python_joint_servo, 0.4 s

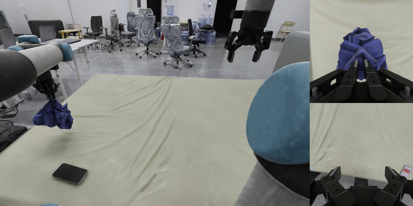R joints -189 -91 62 -61 -90 -19, 455 -249 532, 0 0 -100, 17 -99 0, 85. L joints -161 -74 80 -96 -90 13, 526 639 289, 0 0 -100, 11 -99 0, 10. Camera -143 6 692, 85 9 -52, 11 -99 0
right.servo_j([-3.296, -1.580, 1.078, -1.071, -1.574, -0.326])
right.gripper.move(0.085)
left.servo_j([-2.802, -1.299, 1.397, -1.673, -1.570, 0.226])
left.gripper.move(0.010)

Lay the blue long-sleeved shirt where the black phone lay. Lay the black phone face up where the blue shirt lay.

right.servo_j([-3.556, -1.779, 1.101, -0.890, -1.575, -0.322])
left.gripper.move(0.000)
